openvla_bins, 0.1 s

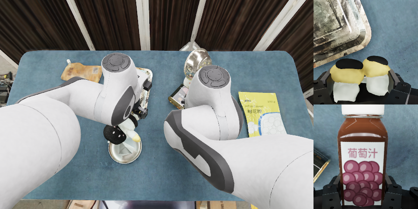R 126 59 740, 0 37 93, -7 93 -37, 45. L -93 29 775, 1 40 91, 85 48 -22, 62. Camera 854, 1 -37 -93

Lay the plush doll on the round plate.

128 128 128 128 128 128 17 128 138 133 128 127 127 70
